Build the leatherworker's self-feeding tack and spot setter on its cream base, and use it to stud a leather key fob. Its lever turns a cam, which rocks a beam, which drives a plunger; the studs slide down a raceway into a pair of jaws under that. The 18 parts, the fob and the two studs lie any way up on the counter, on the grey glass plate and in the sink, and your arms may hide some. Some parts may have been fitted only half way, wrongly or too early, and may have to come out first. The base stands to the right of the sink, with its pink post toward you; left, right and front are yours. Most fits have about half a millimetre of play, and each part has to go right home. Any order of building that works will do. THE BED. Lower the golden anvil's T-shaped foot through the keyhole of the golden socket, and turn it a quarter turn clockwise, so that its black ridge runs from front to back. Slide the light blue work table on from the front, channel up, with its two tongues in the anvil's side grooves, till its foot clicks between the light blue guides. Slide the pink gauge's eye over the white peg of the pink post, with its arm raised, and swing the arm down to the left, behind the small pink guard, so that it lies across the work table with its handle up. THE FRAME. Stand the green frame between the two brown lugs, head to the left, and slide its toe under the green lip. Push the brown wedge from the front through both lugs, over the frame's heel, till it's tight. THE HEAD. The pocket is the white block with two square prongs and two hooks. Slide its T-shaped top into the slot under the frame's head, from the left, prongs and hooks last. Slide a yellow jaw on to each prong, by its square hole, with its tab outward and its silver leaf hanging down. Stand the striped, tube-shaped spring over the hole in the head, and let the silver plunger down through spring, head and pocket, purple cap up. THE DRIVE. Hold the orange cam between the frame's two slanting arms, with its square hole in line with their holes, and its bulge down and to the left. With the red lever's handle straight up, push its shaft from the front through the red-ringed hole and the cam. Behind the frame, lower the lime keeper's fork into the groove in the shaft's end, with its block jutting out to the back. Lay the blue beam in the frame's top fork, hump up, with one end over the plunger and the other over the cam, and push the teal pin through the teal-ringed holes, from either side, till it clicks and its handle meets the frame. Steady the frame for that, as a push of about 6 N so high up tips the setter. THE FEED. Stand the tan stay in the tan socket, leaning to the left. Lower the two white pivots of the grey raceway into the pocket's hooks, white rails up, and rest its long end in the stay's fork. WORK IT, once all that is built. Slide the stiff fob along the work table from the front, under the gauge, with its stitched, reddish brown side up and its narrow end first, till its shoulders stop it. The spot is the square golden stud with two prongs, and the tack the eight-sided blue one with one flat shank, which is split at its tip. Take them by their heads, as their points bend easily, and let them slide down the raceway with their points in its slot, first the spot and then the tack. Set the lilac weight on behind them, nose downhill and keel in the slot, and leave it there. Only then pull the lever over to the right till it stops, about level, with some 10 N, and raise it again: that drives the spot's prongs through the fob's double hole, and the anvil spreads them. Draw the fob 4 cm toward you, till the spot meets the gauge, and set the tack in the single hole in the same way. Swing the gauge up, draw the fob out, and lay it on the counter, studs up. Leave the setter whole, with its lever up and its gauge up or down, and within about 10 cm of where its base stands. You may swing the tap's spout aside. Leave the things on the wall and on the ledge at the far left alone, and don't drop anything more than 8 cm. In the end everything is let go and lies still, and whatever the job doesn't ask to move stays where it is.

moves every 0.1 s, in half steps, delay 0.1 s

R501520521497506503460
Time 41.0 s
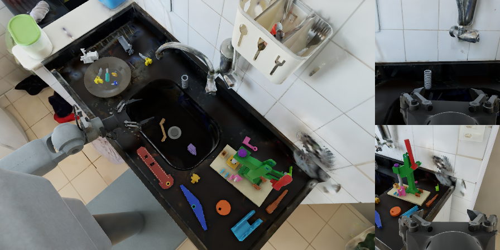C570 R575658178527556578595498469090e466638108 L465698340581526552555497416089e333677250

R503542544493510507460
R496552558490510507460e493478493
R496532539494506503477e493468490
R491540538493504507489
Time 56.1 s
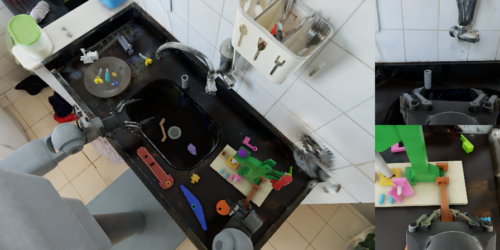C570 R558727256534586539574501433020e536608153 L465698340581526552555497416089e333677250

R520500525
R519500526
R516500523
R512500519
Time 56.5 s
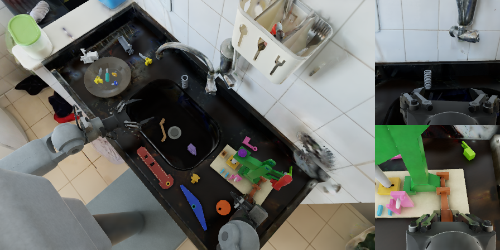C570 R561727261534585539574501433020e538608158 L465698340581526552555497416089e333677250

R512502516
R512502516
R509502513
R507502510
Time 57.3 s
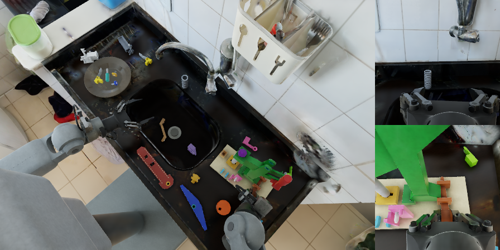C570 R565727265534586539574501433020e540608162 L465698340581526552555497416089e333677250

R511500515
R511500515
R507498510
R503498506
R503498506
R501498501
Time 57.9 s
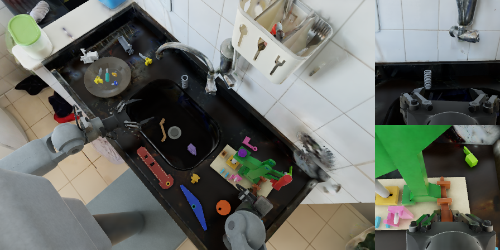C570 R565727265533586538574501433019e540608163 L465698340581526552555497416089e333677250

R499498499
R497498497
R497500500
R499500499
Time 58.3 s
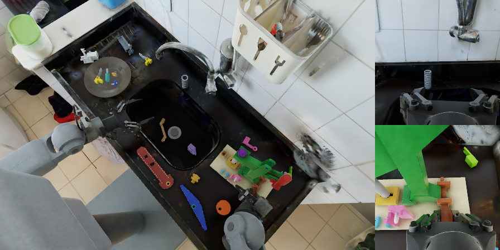C570 R565727265534586539575501433020e540608162 L465698340581526552555497416089e333677250

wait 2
R499500499499500501515
R499500499499500501515
R499500499500500500513
hold
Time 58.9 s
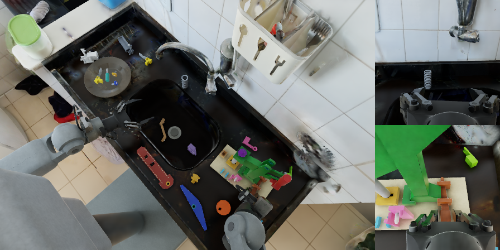C570 R565727265534586539575501433031e540608162 L465698340581526552555497416089e333677250

hold
R500504497
hold
hold
hold
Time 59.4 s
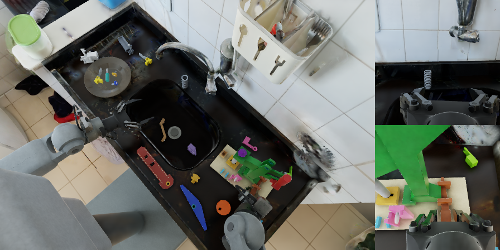C570 R565727265534586539575501433033e540608162 L465698340581526552555497416089e333677250

hold
hold
R496490496 L508476517507510493460
R492480491 L514450533515518486460
R493478493 L507456540515514489466
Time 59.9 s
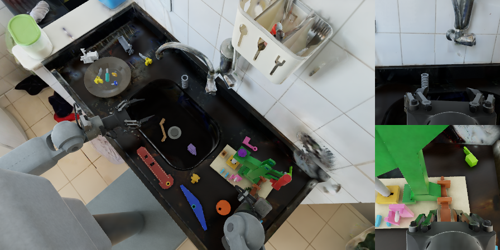C570 R564727264534586539575501434033e539607161 L467695342585522549550498414069e332677253

R488462487 L523466525515516486486e495506556
R481446477 L541466514519522482495e505510567
R488458487 L554474494519524485500
R499480499 L559482475516522488500
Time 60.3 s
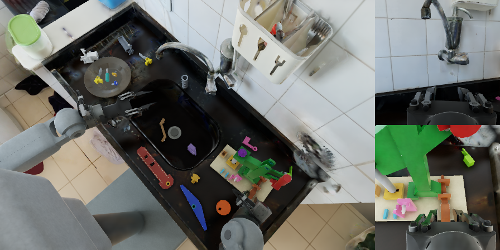C570 R561720261533586539575501434033e537606155 L473686346592506538538504408046e332679264

R501494501 L554484469513518491500
R501496501 L546476471513514491500
L548466464513516491500
L551462458515518489500
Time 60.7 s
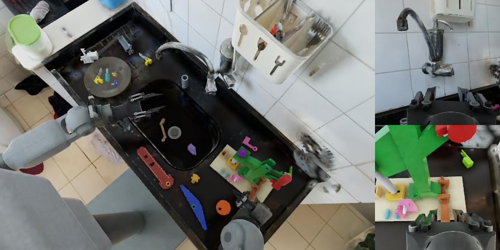C570 R561719261534586539575501433033e536606154 L483681339596496527527511404045e336682271

L531476474510510493500
L529476473509510495500
L535466462513514493500
L544454454516518491500
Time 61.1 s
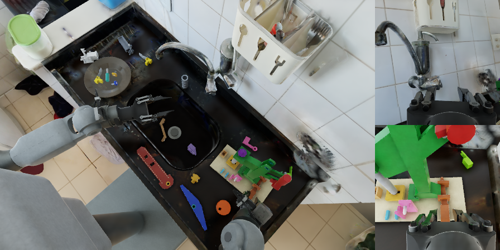C570 R561718261534586539575501433033e536606154 L490675333598489517519518403045e340684275

L528474471510510493500
L525474471512510495500
L531470457514514495500
L539456448519518491500
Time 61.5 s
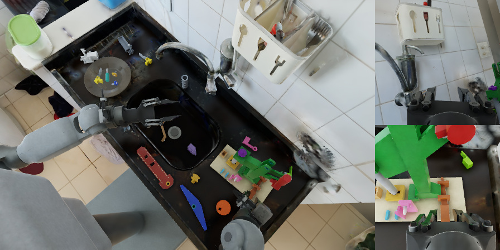C570 R561718261534586539575501433033e536606154 L497669325598483507511526404045e344686279

L524472467510510493500
L522478468512510495500
L527472453516514494500
L532464446517518492500
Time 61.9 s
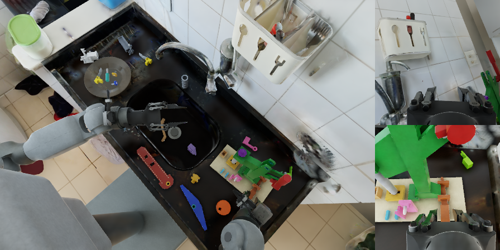C570 R561718261534586539575501433033e536606154 L502662317598479496504536407045e348688283

L529466443520518492500
L528468442523518492500
L525472447519516494500
L526474449520516495500
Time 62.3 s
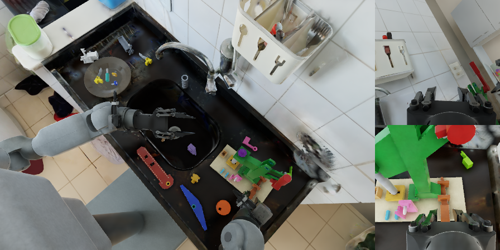C570 R561718261534586539575501433033e536606154 L508656306595475481495549413045e354689289

L530474442524518494500
L524480456519514494500
L530484459521516494500
L539486451527520494500
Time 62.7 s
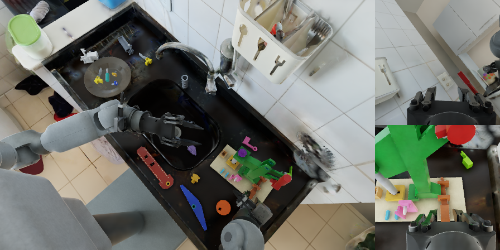C570 R561718261534586539575501433033e536606154 L513651295591475467488561422045e361690295

L540482446531520493500
L535488443531520493500
L525496441531520493500
L518500443533520494500
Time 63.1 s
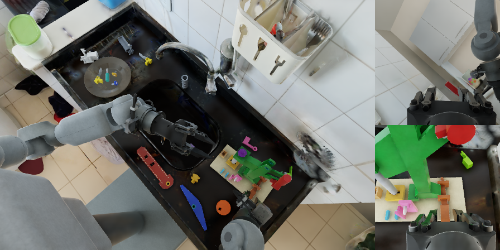C570 R561718261534586539575501433033e536606154 L520649284584480449482578440045e372689303

L510502464520512498500
L507502469517508498500
L504510466520510498500
L503504465519512496500
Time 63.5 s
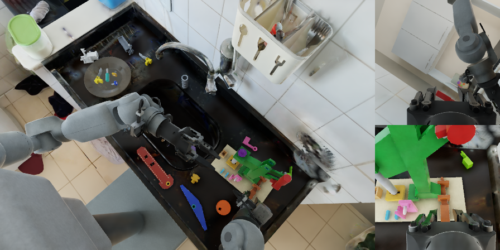C570 R561718261534586539575501433033e536606154 L521650276578488439478587455045e378688307

L504504477511508498500
L504506480511506498500
L503508483513506499500
L502504485510504499500e509488522
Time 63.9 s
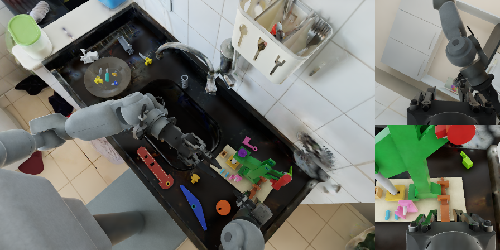C570 R561718261534586539575501433033e536606154 L522651271575493434478591465045e381687310

L502504487510504499500e505488520
L500508489510504499500
L500504489510504499500
L502506487508504500500
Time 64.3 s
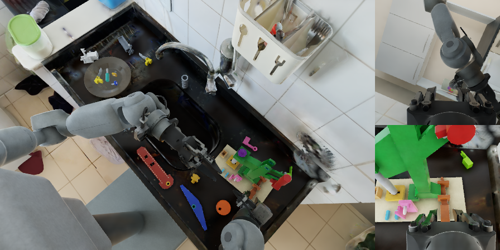C570 R561718261534586539575501433033e536606154 L522652269573497432478593472045e383685313

L502504490507504499500
L500502494e501492513
Le498494513
hold
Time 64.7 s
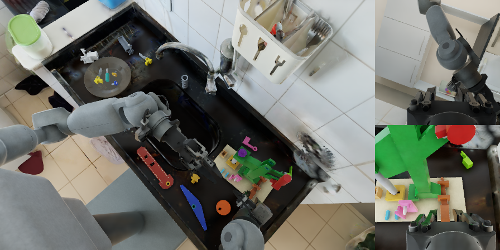C570 R561718261534586539575501433033e536606154 L522652267572499430478595476045e384684314

hold
hold
L502512487513506499500
L504524472528512498500
L504530469535514497500
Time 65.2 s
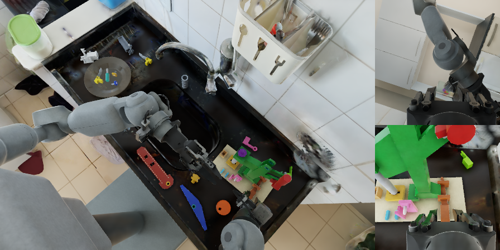C570 R561718261534586539575501433033e536606154 L522655266570504428477596483045e385683316

L504530472537514496500
L504534480537512496500e527466543
L505532485535512497500e526460549
L503530494537512499500
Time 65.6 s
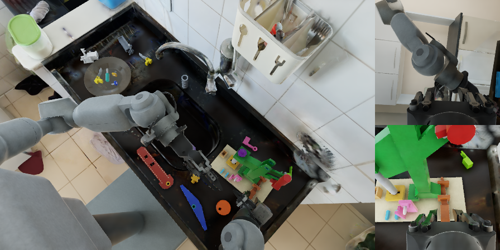C570 R561718261534586539575501433033e536606154 L523661261563521426479597510045e392679322

L504524502538512497500
L507510510538510497500
L508498512538510497500e538436555
L508498517538508497500e536428559
